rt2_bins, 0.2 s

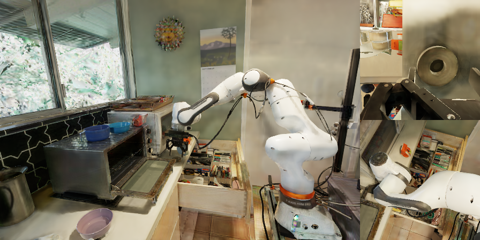R 609 -207 262, 7 12 -99, 99 13 8, 76. Camera 198 756 737, 35 -91 -22, -93 -35 -4

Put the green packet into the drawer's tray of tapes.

0 126 122 167 113 125 169 35
